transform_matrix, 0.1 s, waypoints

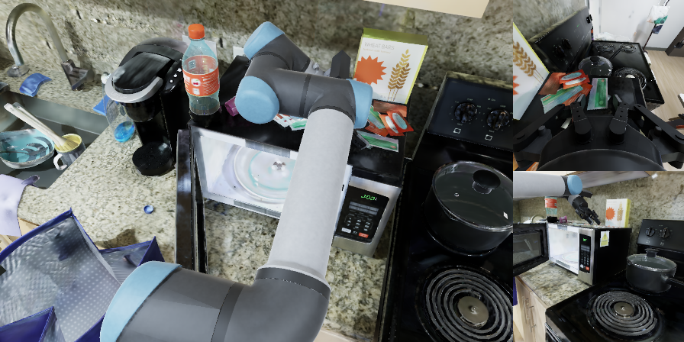R 801 13 313, 12 -76 -64, -99 -15 0, 57. Camera 148 1 859, 63 24 -74, 36 -93 0
matrix: 0.092 -0.989 0.116 0.801 -0.633 -0.148 -0.760 0.013 0.769 -0.003 -0.640 0.313; gripper: 0.057

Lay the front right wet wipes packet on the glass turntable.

matrix: 0.092 -0.989 0.116 0.800 -0.633 -0.148 -0.760 0.013 0.769 -0.003 -0.640 0.311
